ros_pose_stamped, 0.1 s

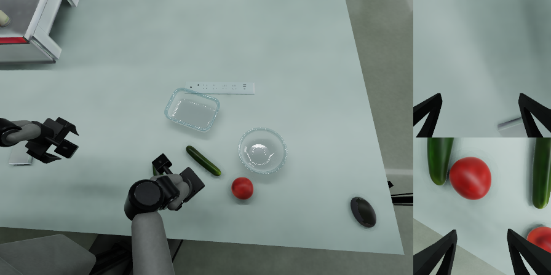R 384 -255 125, -1 0 -100, 92 -38 -1, 57. L 336 173 140, -1 0 -100, -100 2 1, 89. Base. Camera 385 -365 758, 27 20 -94, 45 -89 -6
right_pose: {position: {x: 0.3845, y: -0.2553, z: 0.1247}, orientation: {x: -0.832, y: -0.555, z: 0.002, w: 0.003}}
right_gripper: {position: 0.0574}
left_pose: {position: {x: 0.3359, y: 0.1726, z: 0.1402}, orientation: {x: 0.702, y: -0.713, z: 0.000, w: 0.004}}
left_gripper: {position: 0.0888}
base: {forward: 0.0000, left: 0.0000, turn_left: 0.000}

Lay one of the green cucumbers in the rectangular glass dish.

right_pose: {position: {x: 0.3843, y: -0.2550, z: 0.1246}, orientation: {x: -0.832, y: -0.555, z: 0.002, w: 0.003}}
right_gripper: {position: 0.0566}
left_pose: {position: {x: 0.3359, y: 0.1727, z: 0.1403}, orientation: {x: 0.702, y: -0.712, z: 0.000, w: 0.003}}
base: {forward: 0.0094, left: -0.0034, turn_left: 0.015}
